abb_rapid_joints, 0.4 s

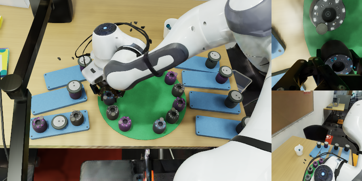R joints -28 73 48 -108 -76 131 -106, 478 214 38, -12 -3 -99, -16 -99 4, 52. Camera -12 202 877, 53 -10 -84, -5 -100 9
MoveAbsJ [-28.1,73.3,47.6,-108.4,-76.5,131.0,-105.8], vmax, fine, tool0;
g_MoveTo 52.2;

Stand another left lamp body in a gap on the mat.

MoveAbsJ [-27.7,76.2,47.1,-106.0,-77.4,133.2,-107.7], vmax, fine, tool0;
g_MoveTo 13.1;
